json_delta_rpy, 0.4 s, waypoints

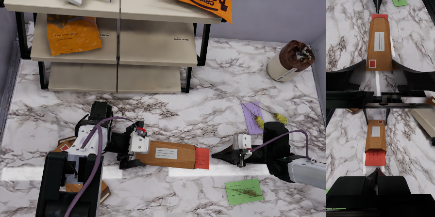R 303 -95 18, 10 93 -34, 99 -10 3, 0. L 315 138 18, -9 -91 -40, -99 10 0, 80. Camera 144 210 858, 35 -15 -92, -3 -99 15

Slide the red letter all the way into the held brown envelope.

{"right": {"position": {"x": -9.5, "y": -0.6, "z": -5.2}, "rotation": {"roll": 0.0, "pitch": 1.8, "yaw": 0.5}}, "left": {"position": {"x": 5.9, "y": -0.6, "z": 0.0}, "rotation": {"roll": 0.8, "pitch": -1.2, "yaw": 0.0}, "grip": 0.64}}
